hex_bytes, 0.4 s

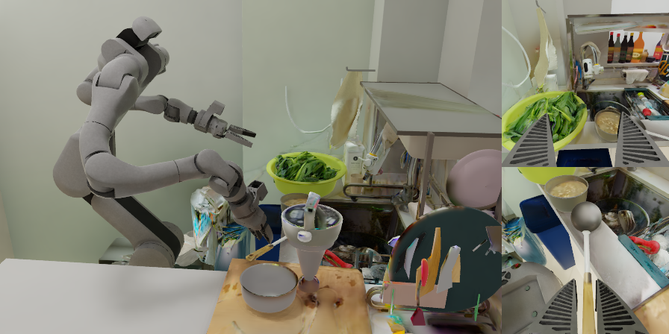R 45 730 1320, 34 82 46, 80 0 -60, 34. L 3 520 1752, 93 35 -10, -12 2 -99, 119. Camera 796, 0 34 94, 100 0 0

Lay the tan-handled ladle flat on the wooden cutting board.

806811913800800800B53800800800800800800011
